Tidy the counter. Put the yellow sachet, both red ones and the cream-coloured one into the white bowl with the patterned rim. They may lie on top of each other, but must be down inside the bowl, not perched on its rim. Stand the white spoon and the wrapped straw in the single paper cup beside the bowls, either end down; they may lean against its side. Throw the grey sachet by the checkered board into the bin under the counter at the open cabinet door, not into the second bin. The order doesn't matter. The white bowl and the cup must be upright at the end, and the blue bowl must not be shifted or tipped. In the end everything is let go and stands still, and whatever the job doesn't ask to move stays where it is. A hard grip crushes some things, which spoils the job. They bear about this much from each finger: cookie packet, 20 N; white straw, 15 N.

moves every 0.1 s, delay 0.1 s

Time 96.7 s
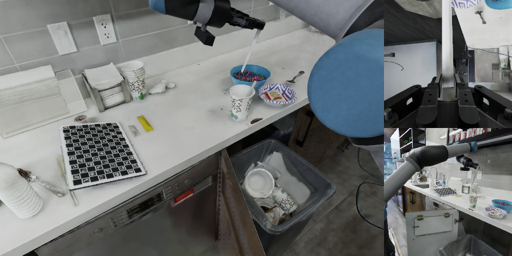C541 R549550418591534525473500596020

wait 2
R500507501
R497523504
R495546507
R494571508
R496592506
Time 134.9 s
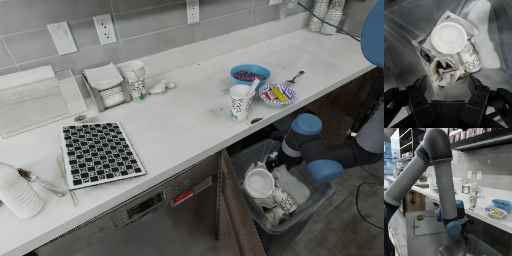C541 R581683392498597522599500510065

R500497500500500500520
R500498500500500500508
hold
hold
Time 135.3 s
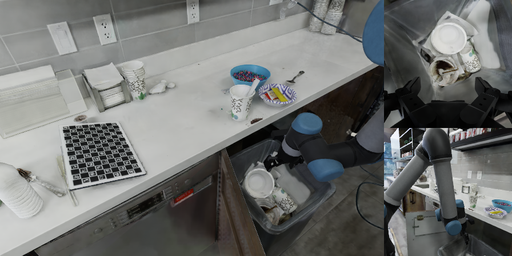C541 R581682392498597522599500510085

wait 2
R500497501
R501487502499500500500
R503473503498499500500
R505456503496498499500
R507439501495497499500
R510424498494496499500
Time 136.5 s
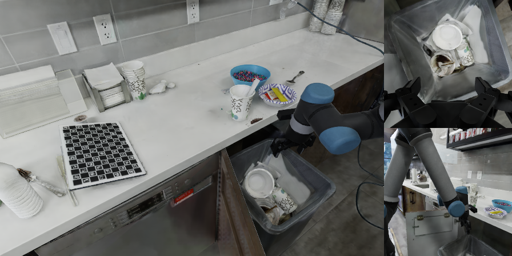C541 R584654390498599514599500515085

R513416469494496499500
R511430470495497500500
R509447476496497500500
R506465484
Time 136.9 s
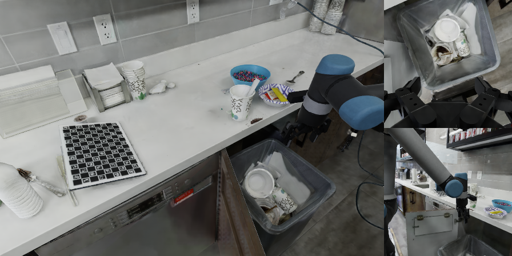C541 R587635382498600509598500518085

R504479491
R502489497
R501494500
R501497501
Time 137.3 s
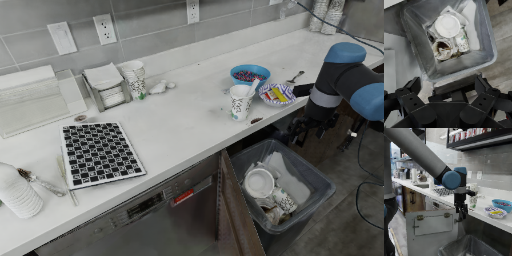C541 R588630380498600508598500519085

R500499502
R500501502
R500502502
R500502501
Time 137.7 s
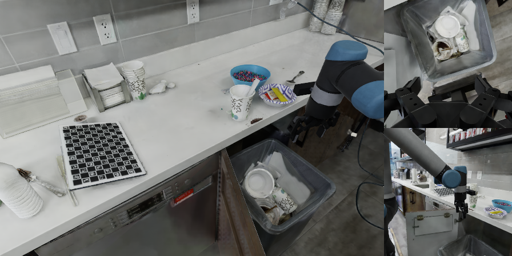C541 R588630380498600508598500519085

R500502501
R500502500
hold
hold
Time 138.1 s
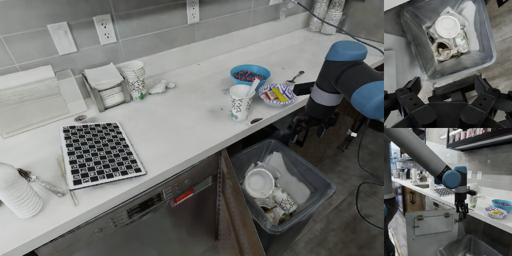C541 R588630380498600508598500519085

hold
hold
hold
hold
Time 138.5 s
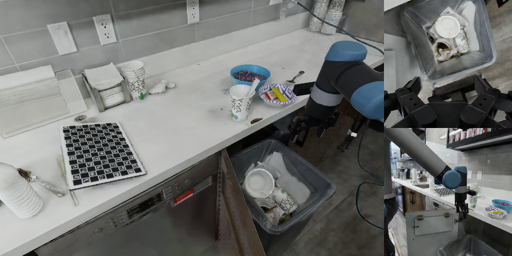C541 R588630380498600508598500519085

hold
hold
hold
hold
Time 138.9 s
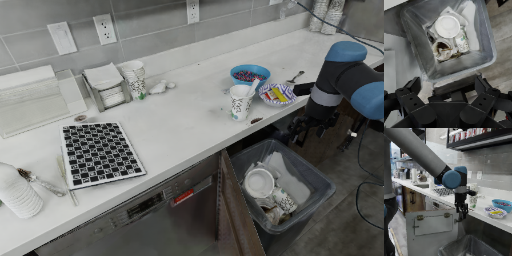C541 R588630380498600508598500519085

hold
hold
hold
hold
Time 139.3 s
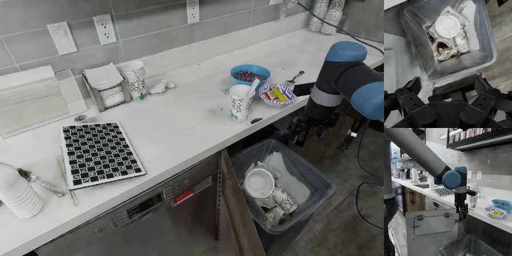C541 R588630380498600508598500519085

done
